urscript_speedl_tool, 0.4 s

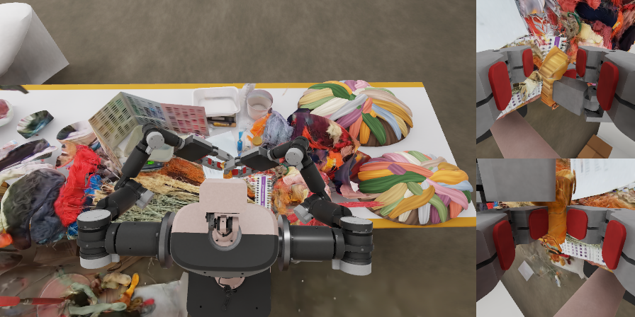R -36 1236 562, -70 71 2, 71 70 -2, 13. L -42 1226 603, 71 71 -1, 71 -71 -2, 64. Camera 1473, 1 89 46, 100 -1 0

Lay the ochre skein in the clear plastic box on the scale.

speedl(in_tool([0.000, 0.000, 0.000, 0.00, 0.00, 0.00]), a=5) # right
rq_move(225) # right
speedl(in_tool([0.001, 0.001, 0.011, 0.00, 0.00, 0.00]), a=5) # left
rq_move(100) # left
